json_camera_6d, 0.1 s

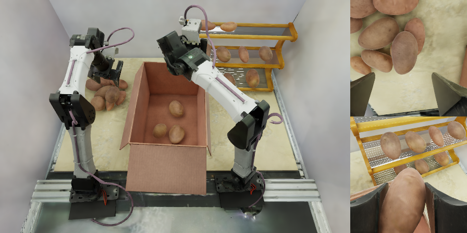R 91 -242 739, 47 -59 65, 88 28 -38, 54. L -315 -164 891, 5 25 97, 98 19 -9, 88. Camera 859, 1 -48 -88
{"right": {"position": [0.091, -0.242, 0.739], "rotation": [-0.045, -0.755, -0.654, 0.880, 0.280, -0.384], "gripper": 0.054}, "left": {"position": [-0.315, -0.164, 0.891], "rotation": [0.204, -0.950, 0.236, 0.978, 0.186, -0.095], "gripper": 0.088}}

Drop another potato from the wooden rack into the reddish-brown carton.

{"right": {"position": [0.095, -0.248, 0.718], "rotation": [-0.015, -0.710, -0.704, 0.867, 0.341, -0.362], "gripper": 0.014}, "left": {"position": [-0.314, -0.147, 0.897], "rotation": [0.222, -0.925, 0.307, 0.973, 0.191, -0.129], "gripper": 0.088}}
